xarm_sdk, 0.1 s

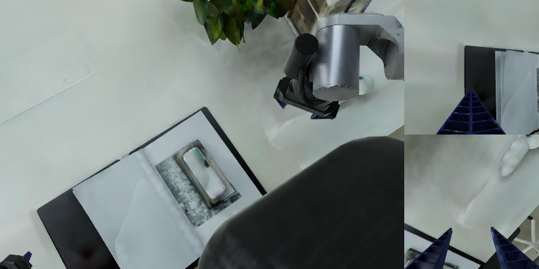R 271 -311 114, 6 -12 -99, -82 -57 2, 66. L 320 346 111, 43 -29 -86, 3 -94 34, 0. Camera 151 29 896, 24 -15 -96, -54 -84 0
right.set_servo_cartesian([271.5, -310.7, 114.1, 179.0, -7.9, -55.1])
right.set_gripper_position(539)
left.set_servo_cartesian([320.4, 345.8, 111.4, 158.5, -23.2, 10.9])
left.set_gripper_position(0)

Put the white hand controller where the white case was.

right.set_servo_cartesian([268.0, -369.7, 115.0, 178.7, -8.3, -67.5])
right.set_gripper_position(546)
left.set_servo_cartesian([320.2, 345.8, 111.2, 158.6, -23.2, 10.9])
